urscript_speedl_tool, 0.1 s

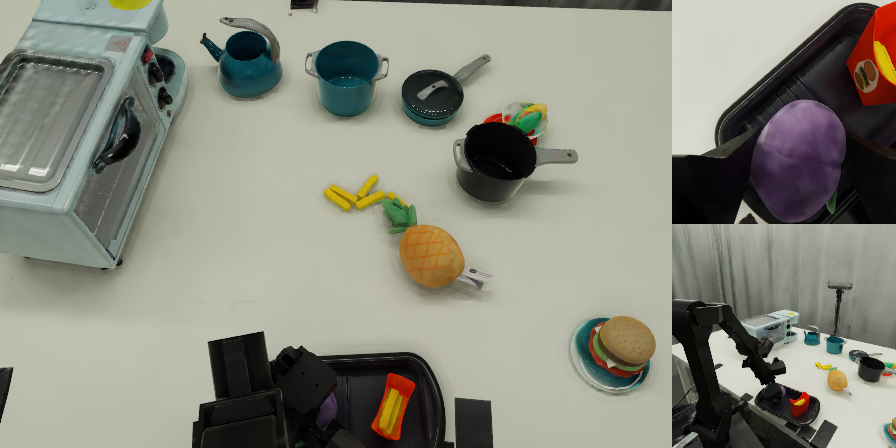R -39 721 138, 27 89 36, 77 3 -64, 62. Camera 769, 0 87 49, 100 0 0

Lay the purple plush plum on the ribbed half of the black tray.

speedl(in_tool([-0.020, 0.002, 0.041, 0.00, 0.00, 0.00]), a=5)
rq_move(84)
